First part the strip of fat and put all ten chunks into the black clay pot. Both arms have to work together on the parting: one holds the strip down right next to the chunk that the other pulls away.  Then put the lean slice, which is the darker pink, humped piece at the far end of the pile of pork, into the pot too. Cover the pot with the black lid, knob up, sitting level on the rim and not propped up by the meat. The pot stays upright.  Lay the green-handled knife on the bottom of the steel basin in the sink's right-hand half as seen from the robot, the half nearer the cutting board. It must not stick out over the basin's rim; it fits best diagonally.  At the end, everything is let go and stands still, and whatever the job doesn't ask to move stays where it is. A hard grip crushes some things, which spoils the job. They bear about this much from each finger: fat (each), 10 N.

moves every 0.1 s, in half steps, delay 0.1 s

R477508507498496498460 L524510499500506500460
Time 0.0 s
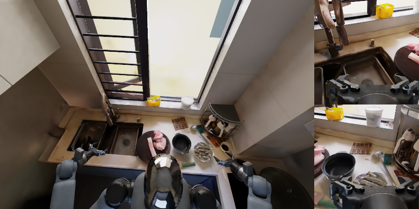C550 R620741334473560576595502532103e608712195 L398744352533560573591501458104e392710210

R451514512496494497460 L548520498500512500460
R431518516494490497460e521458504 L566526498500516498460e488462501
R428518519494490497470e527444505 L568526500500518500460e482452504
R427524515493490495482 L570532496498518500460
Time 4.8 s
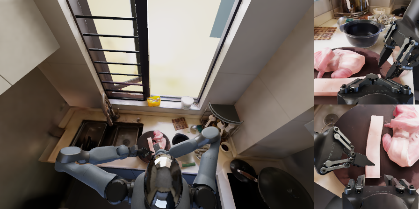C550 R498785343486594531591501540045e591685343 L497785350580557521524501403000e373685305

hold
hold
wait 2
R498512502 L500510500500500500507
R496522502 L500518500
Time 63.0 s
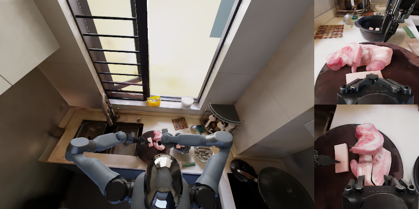C550 R510777367490596527599506515044e605684335 L488789374582557510512501401000e380685318

R430500502505490495500
R428502503506490497500
R432504504506490497500
R458504503504494500500
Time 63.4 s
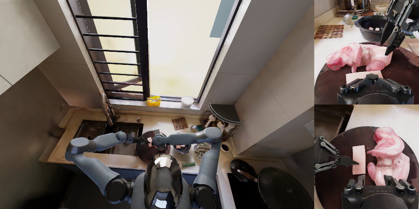C550 R497777367491595530597502523044e592685343 L488789374582557510512501401000e380685318

R470514504502496500500
R470526504502498500500
R468528500502496498500
R480520498
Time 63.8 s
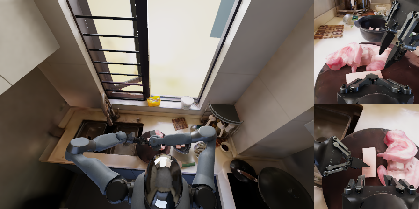C550 R490780367490594532596501526044e585687345 L488789374582557510512501401000e380685318

R488518501
R494522501
R496522498
R496518498
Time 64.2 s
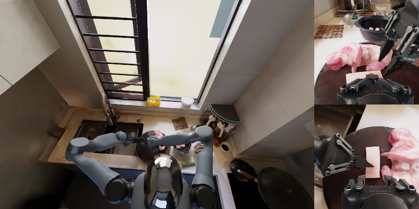C550 R488783367491594532596500527044e582689346 L488789374582557510512501401000e380685318

R494514501
R494514501
R496514500
R496514500
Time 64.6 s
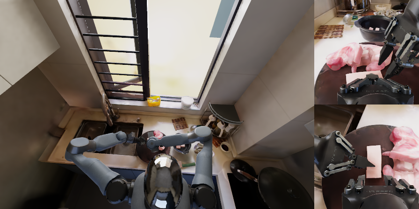C550 R487786367491594532596500527044e581690347 L488789374582557510512501401000e380685318

R496512500
R496508500
R498504500
hold
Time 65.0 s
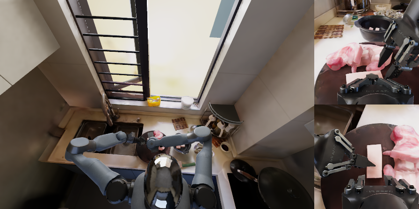C550 R487787367491594532596500527044e580691347 L488789374582557510512501401000e380685318

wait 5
R498520504 L500510502
R497538508 L500520502
R501530506500500500495 L498516502
R502510502500500500495 L498506502
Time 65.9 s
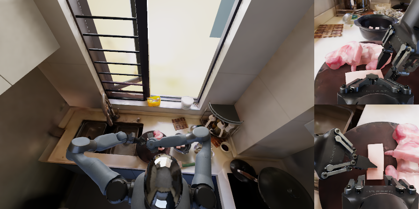C550 R486792368490594532596500527043e580693347 L488791374582557510512501401000e381686319

R500498502500500500494
R500498502500502500494
R500498500500502500494
R500498500500500500494
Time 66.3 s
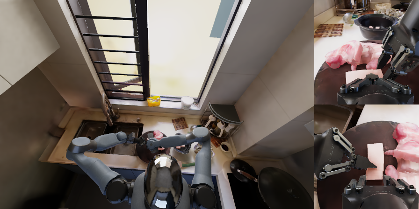C550 R486793369491594532596500527036e579694347 L488791374582557510512501401000e381686319

R500498500500500500494
R500498500500500500495
hold
hold
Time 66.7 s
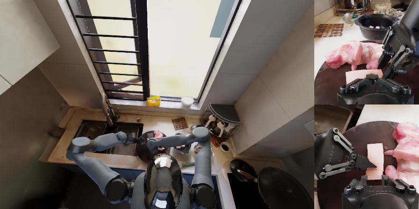C550 R486793369491594532596501527031e579694347 L488791374582557510512501401000e381686319

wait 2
R502498486
R505496471
R505482473
R504472483
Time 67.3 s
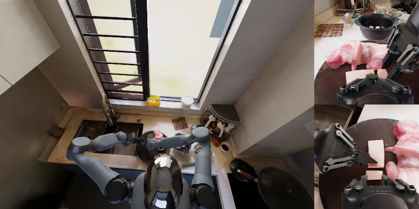C550 R487792365491594532596500527031e580693347 L488791374582557510512501401000e381686319

R501468494
R502480496
R502484498
R502484500
